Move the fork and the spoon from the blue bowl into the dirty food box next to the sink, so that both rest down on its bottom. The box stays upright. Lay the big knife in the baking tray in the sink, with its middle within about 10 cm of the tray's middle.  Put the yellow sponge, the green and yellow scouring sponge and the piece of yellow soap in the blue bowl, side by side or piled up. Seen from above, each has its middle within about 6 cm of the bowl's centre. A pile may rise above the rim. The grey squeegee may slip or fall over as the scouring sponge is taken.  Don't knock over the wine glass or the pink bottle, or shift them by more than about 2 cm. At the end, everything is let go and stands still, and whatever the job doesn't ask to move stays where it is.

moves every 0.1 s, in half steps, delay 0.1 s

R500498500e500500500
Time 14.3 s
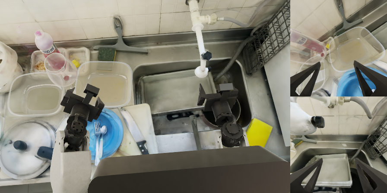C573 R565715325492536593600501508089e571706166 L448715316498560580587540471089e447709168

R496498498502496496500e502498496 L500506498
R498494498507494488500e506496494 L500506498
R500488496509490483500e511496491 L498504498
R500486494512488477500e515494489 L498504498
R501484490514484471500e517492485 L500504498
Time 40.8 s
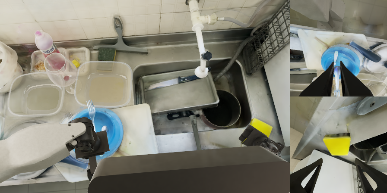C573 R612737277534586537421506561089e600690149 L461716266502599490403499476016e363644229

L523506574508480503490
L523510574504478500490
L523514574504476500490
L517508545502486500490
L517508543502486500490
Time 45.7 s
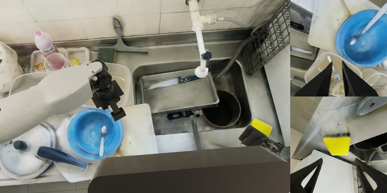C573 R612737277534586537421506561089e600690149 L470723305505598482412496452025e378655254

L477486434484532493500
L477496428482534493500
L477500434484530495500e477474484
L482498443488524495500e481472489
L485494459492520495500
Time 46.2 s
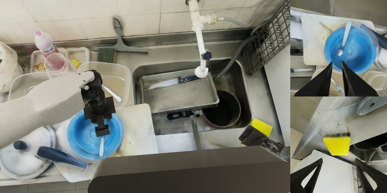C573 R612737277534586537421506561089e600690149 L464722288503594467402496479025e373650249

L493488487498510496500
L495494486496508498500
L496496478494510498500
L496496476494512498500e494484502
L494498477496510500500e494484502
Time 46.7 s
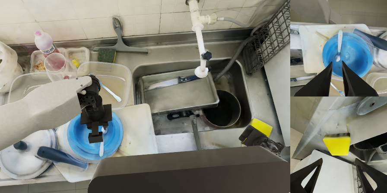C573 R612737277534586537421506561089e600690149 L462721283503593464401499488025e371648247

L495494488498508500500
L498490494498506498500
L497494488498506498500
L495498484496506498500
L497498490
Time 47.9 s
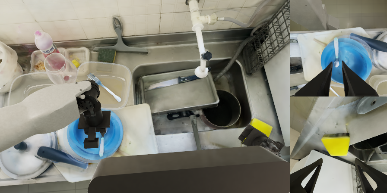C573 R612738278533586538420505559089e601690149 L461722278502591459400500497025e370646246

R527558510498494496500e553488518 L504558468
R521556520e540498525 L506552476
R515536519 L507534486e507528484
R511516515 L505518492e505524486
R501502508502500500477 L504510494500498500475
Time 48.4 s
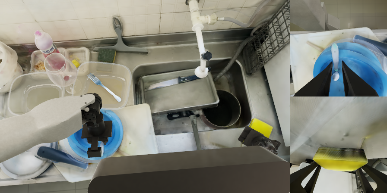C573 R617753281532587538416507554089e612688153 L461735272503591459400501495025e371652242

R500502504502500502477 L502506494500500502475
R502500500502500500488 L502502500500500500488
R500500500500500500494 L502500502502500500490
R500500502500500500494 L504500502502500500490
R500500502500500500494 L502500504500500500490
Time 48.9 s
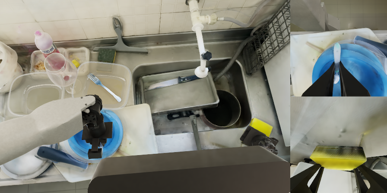C573 R617753282531586539416506554073e612688154 L461735271502591459400500495011e371653241

R494474500502508502504 L502470502512500501490
R488446497504514504500 L504440504524500502490
R482428501508516507500 L502420500530500500490
R476428502508516507500 L494418506532500500490
R484458501504510504500 L492452503520500501490
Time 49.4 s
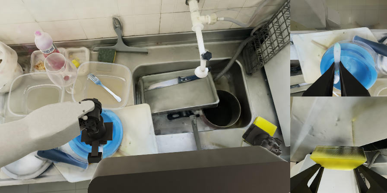C573 R616743281533586539421503561073e607689152 L462725271501596473400500495011e368649239

R492484503e500500500 L496482496
Re512496501
hold
hold
hold
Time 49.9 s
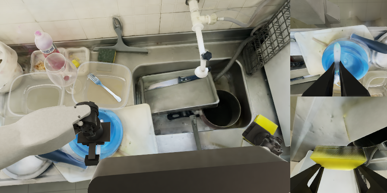C573 R614739282533586539422501563073e605691152 L461721272501598480400500496011e366646236

hold
R470492506502500506500 L504492522506492500490
R441486510503500512500 L511484547512484503490
R425480515505500516500 L516478559516482501490
R441482516505498512500 L515480547512488501490
R449482514505500510500e495508510 L511488543510488501490
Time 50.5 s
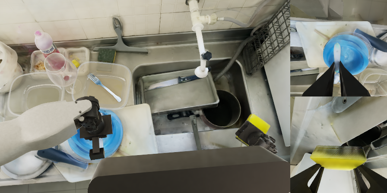C573 R604737283527588540423494563073e601693153 L463718279502599486401500485011e367647239

R439482512505500512500e495508510 L512492553510482503490
R433478517505498512500 L514492563512480503490
R447482516505498510500 L512488551510486501490
R447482514505500510500 L511496549506486500490
R437482514505500512500 L508506555502480502490
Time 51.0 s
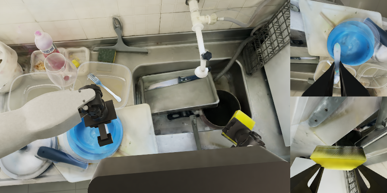C573 R590734285518588543423485562073e597696155 L466716291502600494404500471011e370648244

R429478515505500514500 L509510567502476502490
R443482516505498512500 L511504549504484500490
R449482514503498512500e487512515 L509504549504486500490
R439484514503496512500e487514517 L508508555502480500490e520502533
R430478521505496514500 L509512567502476500490e525504538
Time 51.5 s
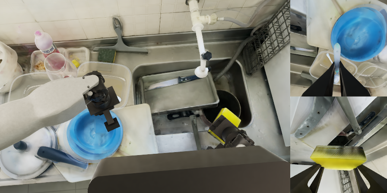C573 R576731287509589545424476561073e591699158 L466719303501600496410499456011e374651250

R447482518505496510500 L510502555504484500490
R447484516505494510500 L512502551502486500490
R439484516503492512500 L510508555502480500490
R430482519503490514500 L511512567502476500490
R445484518503492510500 L511506549502484500490
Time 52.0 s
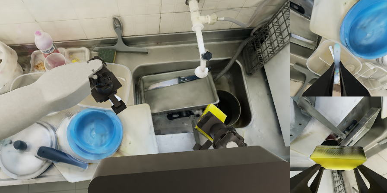C573 R561728291497588547424467557073e587702162 L468722317500600497420499440011e379653257

R449486516503490508500 L509516545502486500490
R439488518503486510500 L509530549502484500490
R428486521503484514500 L510538559502480500490
R447488518503490510500e506514530 L511526541500486500490
R449488518503488510500e514512535 L510538523500494500490
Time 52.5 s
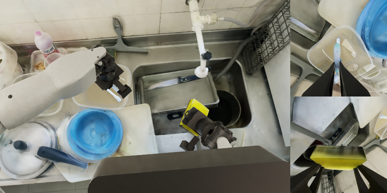C573 R546724295484586548423459548073e583706168 L469727330500600499430499428011e385656263

R440490520503484510500 L505556518
R434488525503482510500 L503566518500496500490
R448488520503486508500 L501554508
R457490517503488508500e517510537 L506544502
R461492511502488506500e525508536 L504538504
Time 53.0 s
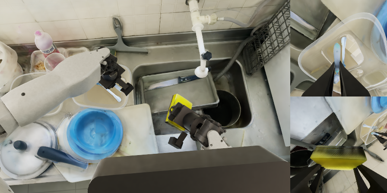C573 R532722299471583547422451538073e583709175 L469739334500600499433499425011e390661264

R469496510502490504500 L506534504
R475492514504492504500 L502530504
R475494508502494504500 L504524502
R479496507500494504500e518504525 L504520500
R480496505500494504500e522502526 L504518500
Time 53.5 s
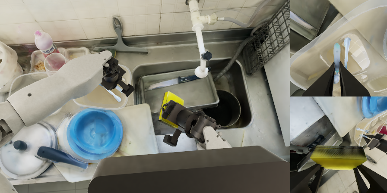C573 R525721301464581546422447532073e586710181 L469746336500600500434500425011e392664265

R487496507 L504516502
R489498507502496500500 L502516502
R485498507 L502516500
R490498505502496502500 L504512500
R494496504e515500511 L504506498500502500514
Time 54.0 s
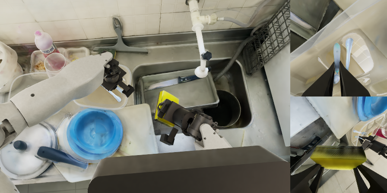C573 R522721302461581545421446530073e588711185 L469749336500600500434500425011e394665265

Re515500509 L504502498500502500514
L502500500500500498512
hold
hold
hold
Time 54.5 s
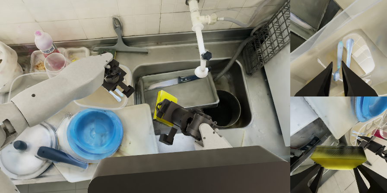C573 R520721302460580545421445528073e589711186 L470750336500600500433500425023e394665265

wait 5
R478496502502492504500 L498470498
R453494507501484508500 L496440494
R439490510503480508500 L491420491
R463492511504488504500e513504539 L488442503
R466494502504488498500e523502538 L480446499
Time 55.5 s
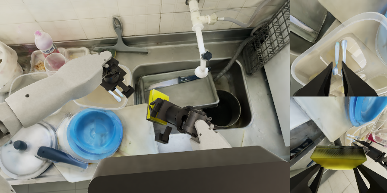C573 R512719303452578542422441520073e589712190 L470741334501600499432500427023e391662264

R462500493505484492500 L479440484500502502500
R454500493507482492500 L474430474
R472498498506488496500 L479454488
R472498494507488492500e520500533 L469462484500502500500
R463500485507486488500e521500544 L458464467498504498500
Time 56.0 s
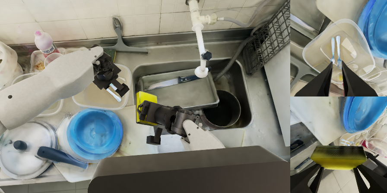C573 R503719301450577539419443509073e591713197 L466729331500600499431500427023e385657262

R461498491509482487500 L449458452496506498500
R480498501507490492500 L456474471
R476500496507490490500 L458476471500502502500
R467500490509486489500e507500543 L459474461498506500500
R453498483509482489500e508500555 L451468450498508498500
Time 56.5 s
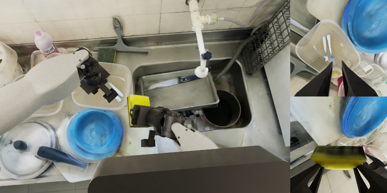C573 R495720298453580538413451496072e593713205 L457722322502600497428499430023e376651253

R472494496507488492500 L454478471
R482498503507492490500 L452480470500502500500
R488502501505494492500e513496541 L475488480e482488475
R473500490505490492500e513494549 L470482470498504498500
R484498499504492494500e518492549 L475488480e484486475
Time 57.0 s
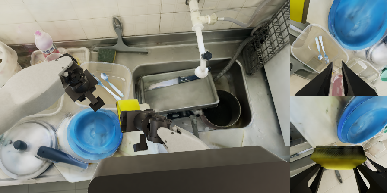C573 R487720294454582536411457484072e594712215 L448717315503600497425500434023e368645244

R480496501507490492500 L460486467496504500500
R486498501504494494500 L472490476
R494498502e512492533 L485494485e489488483
R478500492504492494500e503494540 L471492480500502500500
R467502488509486489500 L454484467498506500500
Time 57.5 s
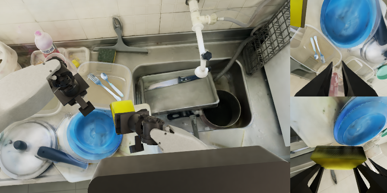C573 R483720293455582535411461478072e595711223 L443714310503600496424500436023e364641237

R480498501509490491500e493494544 L456488471e479474458
R468492496506490494500 L446488472498502502500
R484494503504494494500 L471492482
R476498496507490490500 L460490473498504498500
R461498485507484488500e475496542 L442490466498504500500
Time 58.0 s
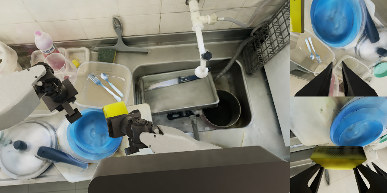C573 R478720292458583536410468470072e594710232 L435712304504600494421500439023e360636229

R449500480507482488500e470494554 L429486459496506500500
R466490500506490494500 L446490472
R472490504509490493500 L450492476498502500500
R467498492509486489500 L448494472498506498500
R457504487509484487500e470488554 L432492465498506498500
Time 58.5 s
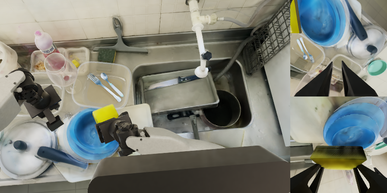C573 R470720289461585536412477459072e589710240 L422710298504600492418499442023e356629218

R463496489506488494500e482484557 L442496474
R472498502509490493500 L445496478498502500500
R475508508513492487500 L444496476498506498500
R472518498511490485500e471486544 L434496471498506498500
R469508486505490492500e479484547 L438498475
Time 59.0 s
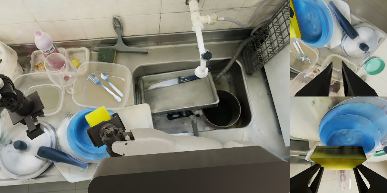C573 R462723287468587538415491448072e583707250 L410708291508599490414502448023e354622207

R482506501507494492500 L449500480498500502500
R493508518511500491500 L463500485498504500500
R493518508509500491500 L465500485
R490516495504498494500e492488527 L467500486
R492512495504496494500e496484534 L469500488498500502500
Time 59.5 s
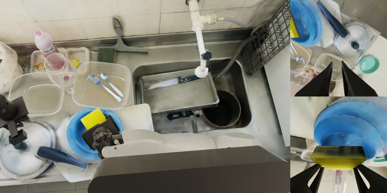C573 R459727286472587541417500444072e579705256 L400707287507599489413501450023e354617200

R496504506506498496500 L477500490
R497500516506502496500 L480500493
R496506504 L483500491500502500500
R494508498502498496500e493490520 L481500491
R492508495e494488522 L479500490
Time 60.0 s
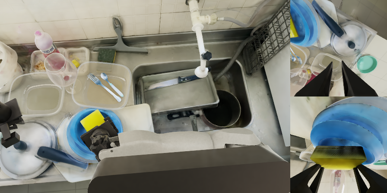C573 R458729286475587543417504444072e578703259 L396707286507599489413501452023e354615197

R496502502 L484500495
R496496504502500500517 L492500497
R496498500502500500517 L496502498
R496498500502500500512
R498496500
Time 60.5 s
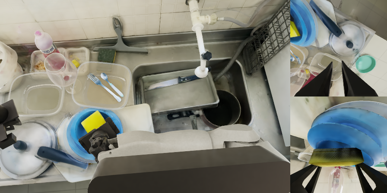C573 R458731285476587544418506443087e578702262 L394707285507599489412501452023e354614196

R498496500
hold
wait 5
R500456506498502500500
R499410510498504500500
R493422538496508502500
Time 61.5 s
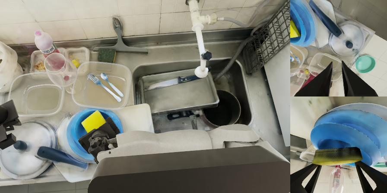C573 R459730285477587543418507443088e578702262 L393707284507599488412500452023e354614196

R490462561494512502500
R499500574490516499500e485474541
R504508550494512498500e497474542
R502500556496514498500
R501502564492516499500
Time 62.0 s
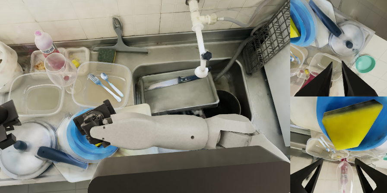C573 R457719298481589541412503452088e572698270 L393707284507599488413500452023e354614196

R501510572488518499500
R500504552494512500500e492478529
R498502550494512500500e490474533
R499500564492514499500
R501508576490518497500
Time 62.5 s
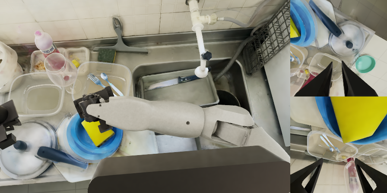C573 R457720313486592537407501464088e569693276 L393707284507599488413500452023e354614196

R502506554494512498500
R498506550494512500500e490476529
R500508560492514501500e488472533
R504510579492518499500
R506504557494514498500
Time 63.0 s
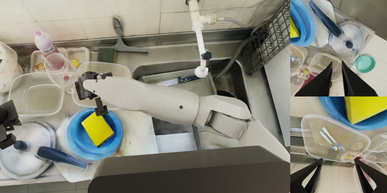C573 R458723328491595531403499476088e565688282 L393707284507599488413500452023e354614196

R502508550494512500500
R500512558492514499500e480476525
R501520568490518499500e474470528
R506508557494514500500
R504508552494512500500
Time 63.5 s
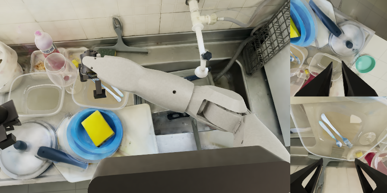C573 R459726343496596526401499489088e560684286 L393707284507599488413500452023e354614196

R504516558492514499500
R505522567490516499500
R505514548494512500500
R503508540494508500500
R501508536494508500500e485474519
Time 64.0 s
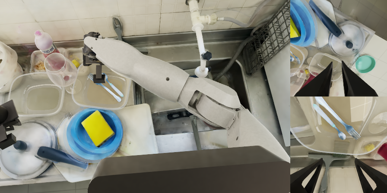C573 R461729356499598521400499501088e554679289 L393707284507599488413500452023e354614196

R500510534494508500500e483474519
R502502534498506500500
R502504524498506500500
R501504516
R501506514498504500500
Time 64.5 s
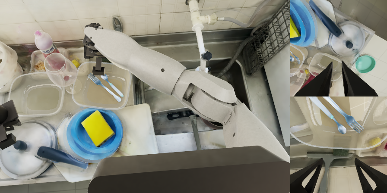C573 R461731363501598518400500506088e550675292 L393707284507599488413500452023e354614196

R499504514
R499502516498504502500e493482512
R501502516e495480514
R505496516500502500500
R503498508
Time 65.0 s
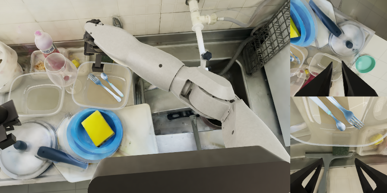C573 R461732366500599516400498509088e549673294 L393707284507599488413500452023e354614196

hold
hold
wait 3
R495530508498504500500
R489558515
R489560513500504500500
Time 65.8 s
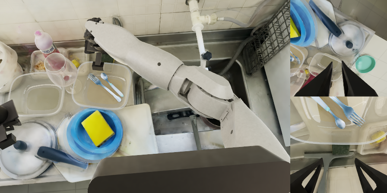C573 R461735369500599516401498511088e546672294 L393707284507599488413500452023e354614196

R487556509
R491558509500502500500
R497558510
R500554506
R498532504
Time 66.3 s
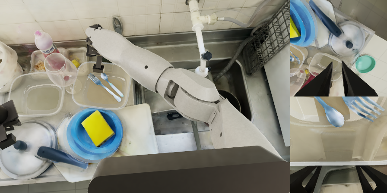C573 R459749372500599516401498514088e537671291 L393707284507599488413500452023e354614196

R498516500
R498504500500500500473
R498502498500498500473
R502500500500498500484
hold
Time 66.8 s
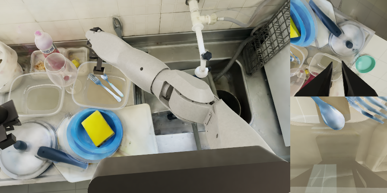C573 R459753372500599516401498514065e534671290 L393707284507599488413500452023e354614196

hold
hold
R503476514500496500506
R504452528500492500500
R506424534500492500500
R505400536502492500500
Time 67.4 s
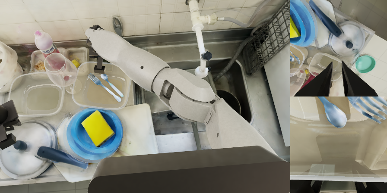C573 R459749373500599515400499509065e535670292 L393707284507599488413500452023e354614196

R502388524502494500500
R503388508
R502432500
R500474502
R504500502
